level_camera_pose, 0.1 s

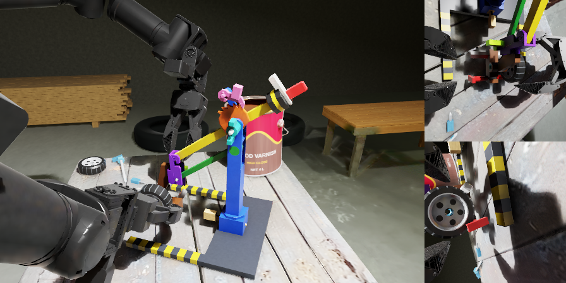R -122 404 578, 16 47 87, -94 -20 28, 90. L -84 360 708, -19 84 -50, -93 0 36, 34. Camera 467, 0 41 91, 100 0 0
R469601394516547587406480528090 L479590427481584450407500536034

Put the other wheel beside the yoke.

R469600392515547587406480528090
